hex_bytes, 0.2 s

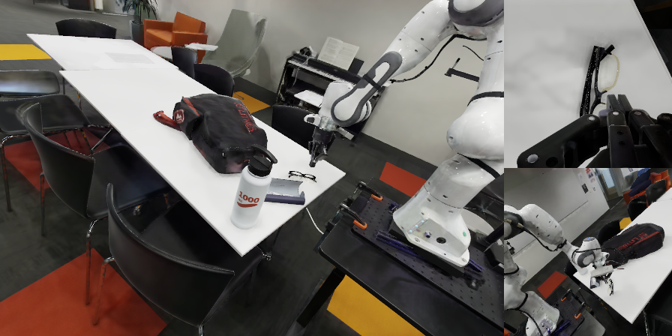R 399 536 885, 5 99 -13, 23 -14 -96, 1. Camera 624, 14 57 81, 97 -23 0

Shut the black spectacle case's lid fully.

70B84E8048837D2829FFF
